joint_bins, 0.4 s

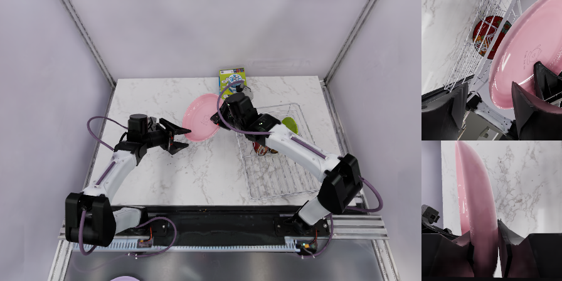R joints 42 91 78 -21 10 54, 347 15 236, 73 43 -53, 0 -77 -63, 16. L joints -7 70 43 -13 40 -78, 293 130 187, 50 -71 -49, 50 -22 84, 57. Camera -159 11 955, 49 3 -87, 0 -100 -3

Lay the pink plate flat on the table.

128 128 128 128 128 128 0 124 133 128 135 125 125 170
